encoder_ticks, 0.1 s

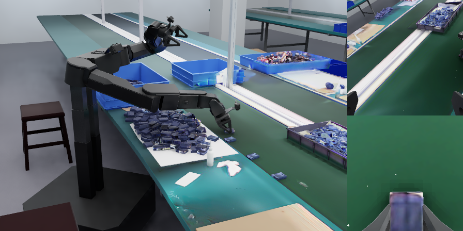R joints -75 -2 82 -38 -77 -20 53, 680 33 11, 47 19 -86, 35 -94 -1, 31. L joints 99 -76 -58 142 67 45 -81, 340 302 389, 94 0 -34, -10 -95 -30, 99. Camera 1035 -1729 733, -32 88 -34, 94 34 0
1197,2023,2978,1611,1172,1824,2648,31,3174,1183,1390,3665,2806,2561,1128,99

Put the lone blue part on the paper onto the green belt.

1200,2020,2985,1616,1178,1829,2644,11,3174,1183,1390,3665,2806,2561,1128,99
